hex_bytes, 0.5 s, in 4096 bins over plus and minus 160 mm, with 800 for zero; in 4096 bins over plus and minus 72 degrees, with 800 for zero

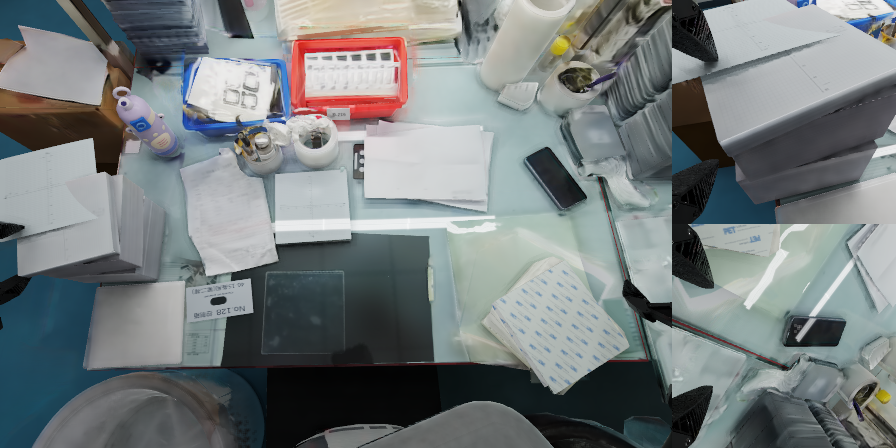R 587 694 125, 11 74 66, 78 -47 41, 92. L -605 678 164, 15 76 63, -18 65 -74, 92. Camera 849, -2 96 29, 100 2 0

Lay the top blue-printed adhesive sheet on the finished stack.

4DF8516EE71373840D000800800800800800800000
